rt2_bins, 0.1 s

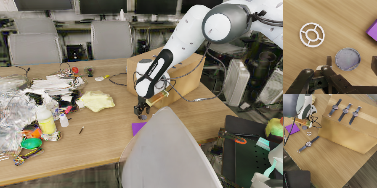R 622 -186 22, 1 1 -100, 30 95 1, 59. Camera 309 544 700, 35 -76 -55, -90 -43 3

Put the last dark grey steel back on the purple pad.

0 128 128 126 128 128 127 69
